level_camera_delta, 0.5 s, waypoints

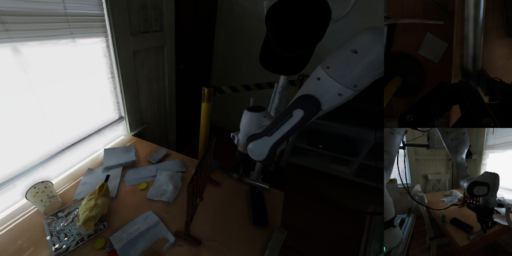R 239 624 599, 2 100 1, -43 2 -90, 20. Camera 642, 1 53 85, 100 -3 0

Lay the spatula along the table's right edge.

R495500494498500502481
